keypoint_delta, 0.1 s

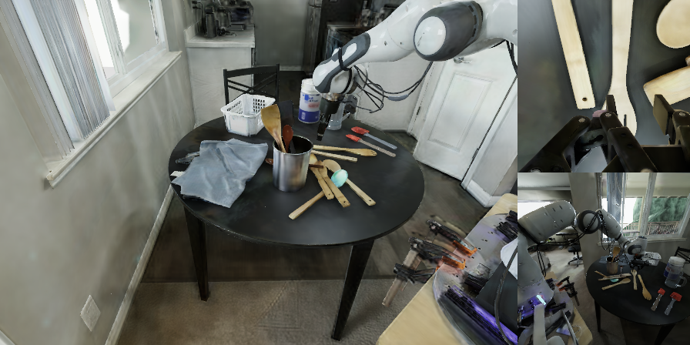R 265 523 1050, -12 99 4, -35 -1 -94, 40. Camera 616, 1 56 83, 100 -1 0

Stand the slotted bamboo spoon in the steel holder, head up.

R497500501497500497500501505
